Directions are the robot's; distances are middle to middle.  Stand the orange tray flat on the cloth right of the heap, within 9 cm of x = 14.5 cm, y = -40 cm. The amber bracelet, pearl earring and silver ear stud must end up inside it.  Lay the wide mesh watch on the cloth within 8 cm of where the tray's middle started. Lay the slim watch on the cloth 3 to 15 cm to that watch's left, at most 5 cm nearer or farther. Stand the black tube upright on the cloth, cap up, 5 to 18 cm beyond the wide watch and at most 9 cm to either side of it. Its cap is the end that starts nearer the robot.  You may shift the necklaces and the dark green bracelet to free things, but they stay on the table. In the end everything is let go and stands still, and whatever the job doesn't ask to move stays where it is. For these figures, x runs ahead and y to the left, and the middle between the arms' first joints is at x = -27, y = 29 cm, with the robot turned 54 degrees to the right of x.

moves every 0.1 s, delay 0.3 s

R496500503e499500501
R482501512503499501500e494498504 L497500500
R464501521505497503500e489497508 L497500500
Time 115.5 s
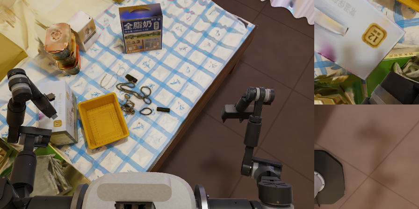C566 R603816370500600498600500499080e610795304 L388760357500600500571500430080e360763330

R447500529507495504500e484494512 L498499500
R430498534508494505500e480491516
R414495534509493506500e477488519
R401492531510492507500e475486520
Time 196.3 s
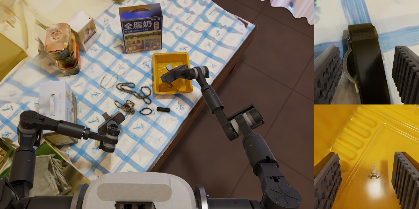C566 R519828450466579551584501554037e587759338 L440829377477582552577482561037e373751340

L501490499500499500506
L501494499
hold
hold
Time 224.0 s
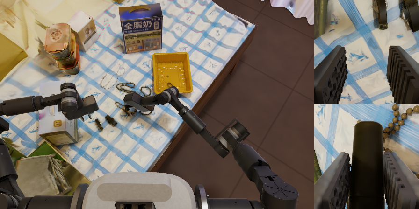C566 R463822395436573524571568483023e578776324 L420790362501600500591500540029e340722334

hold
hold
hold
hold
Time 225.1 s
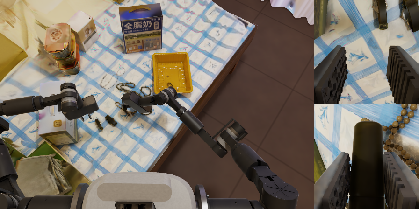C566 R460822395436573524567569472023e575775324 L420790362501600500591500540029e340722334

R486501503488516507500e489498498
R486502503487517507500e487497498
R485501502485518508500e486497498
R484501502485518508500e485497498
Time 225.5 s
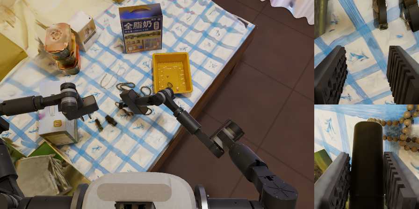C566 R456822396435571527552568448023e572774324 L420790362501600500591500540029e340722334

R483501501484519508500e484496497
R482501500484519509500e485496497
R483501500484519509500e486496497
R484501500484518509500e486496497
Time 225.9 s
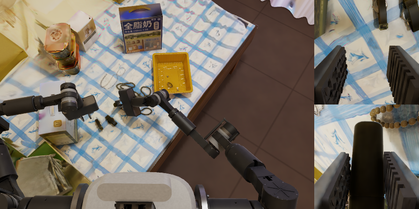C566 R450823397434569529526557422023e566773323 L420790362501600500591500540029e340722334

R483500499485517509500e486496497
R484501498485517509500e487496497
R485501498486516509500e488496497
R487501498487515508500e488496497
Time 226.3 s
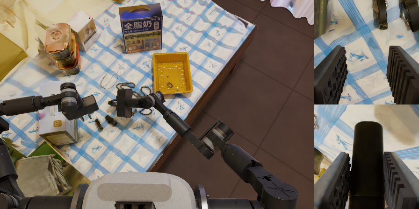C566 R442823398434568532494537407023e560772322 L420790362501600500591500540029e340722334

R487501498488513507500e489496497
R488500498490511506500e489496497
R491500498491510505500e492497497
R492500498493508505500e494498498
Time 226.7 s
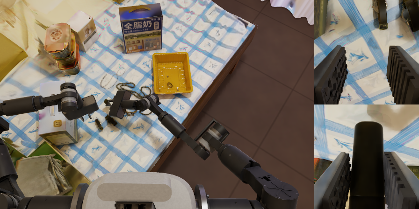C566 R436824397433566534467515407023e555770321 L420790362501600500591500540029e340722334

R494500498495505503500e496499499
R497500499497503501500e497499499
Re499500500
hold
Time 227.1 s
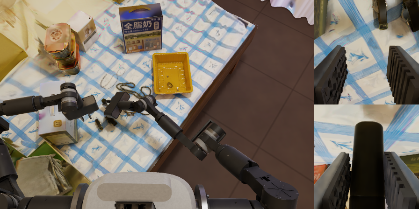C566 R433824397433565535454501411023e552769320 L420790362501600500591500540029e340722334

hold
hold
hold
R500505500
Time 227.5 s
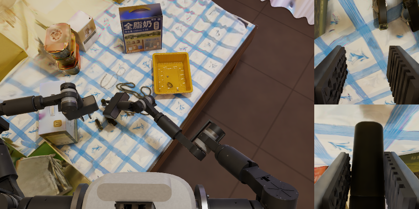C566 R432824397433565535452499412023e551769320 L420790362501600500591500540029e340722334

R500509500
R500509499
R500507499
R500506500
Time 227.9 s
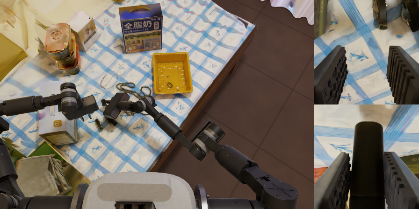C566 R432825397433565536452499412023e551769319 L420790362501600500591500540029e340722334

R500505500
R500505499
R500505499
R500503500500500500514
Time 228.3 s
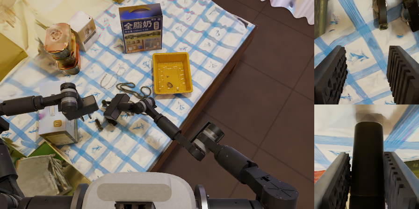C566 R432828397433565536452499412023e550769319 L420790362501600500591500540029e340722334

R500501500500500500506
hold
hold
hold
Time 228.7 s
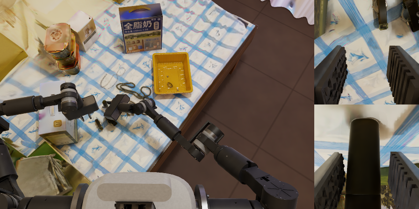C566 R432829397433565536452499412031e549769319 L420790362501600500591500540029e340722334

hold
hold
R500499500500500500517
R500500500500500500517
R500500500500500500505
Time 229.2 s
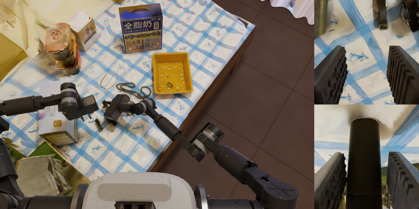C566 R432829397433565536452499412029e549769319 L420790362501600500591500540029e340722334

hold
hold
hold
R502495499
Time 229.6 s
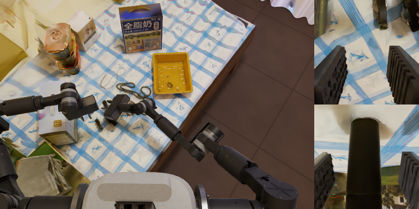C566 R432829397433565536452499412046e550769319 L420790362501600500591500540029e340722334

R504490498
R505489498
R506490498
R506489498
R506489498
R506489498
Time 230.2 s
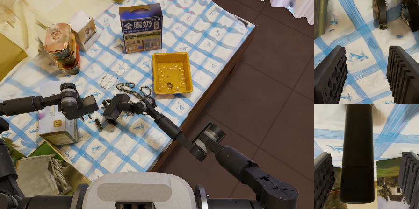C566 R433824395432565535452498412046e552770319 L420790362501600500591500540029e340722334

R506490498
R505489498e502509493
R505489498e500511490
R502494498
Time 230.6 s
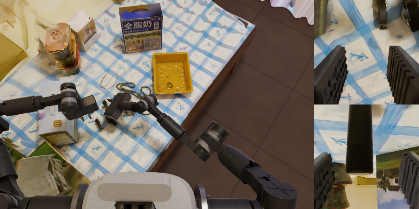C566 R435819394432565536452498412046e556772319 L420790362501600500591500540029e340722334

hold
hold
hold
hold
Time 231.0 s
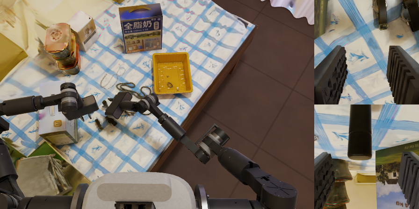C566 R436816393432565536452499412046e556775317 L420790362501600500591500540029e340722334

R502497499e503502499
R509489498499500501500e509506498
R519480497e516512497
R529474495499500502500e523516496
R536471492e527518494
R542471491e529518493
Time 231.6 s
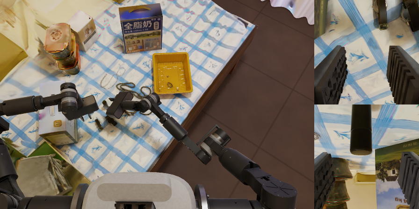C566 R439813392432565535453498412046e559777317 L420790362501600500591500540029e340722334

R543473488501500500500e528516492
R541477487502501499500e525514492
R533483489e520511494
R520490493e512506496
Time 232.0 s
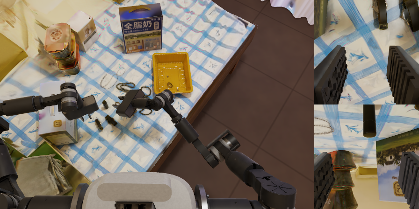C566 R454800388431564534453497412046e569783314 L420790362501600500591500540029e340722334

R508497497e504502499
hold
hold
hold
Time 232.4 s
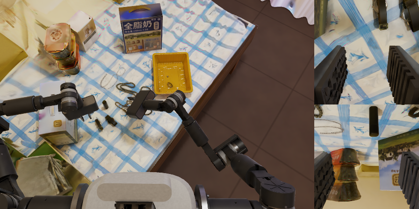C566 R466794384432564536452498412046e576787312 L420790362501600500591500540029e340722334

hold
hold
hold
hold
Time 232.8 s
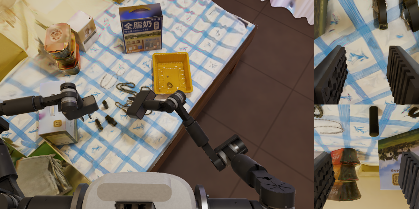C566 R466794384432564536452498412046e577787312 L420790362501600500591500540029e340722334

hold
hold
hold
hold
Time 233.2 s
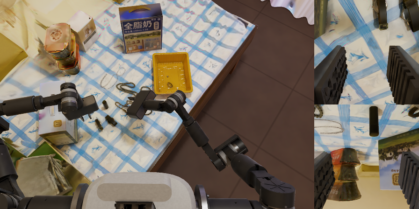C566 R466794384432564536452498412046e577787312 L420790362501600500591500540029e340722334

hold
hold
hold
hold
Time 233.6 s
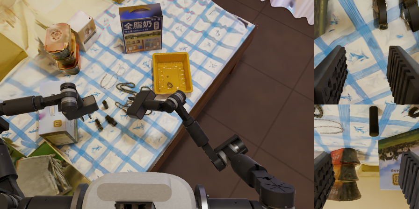C566 R466794384432564536452498412046e577787312 L420790362501600500591500540029e340722334

done
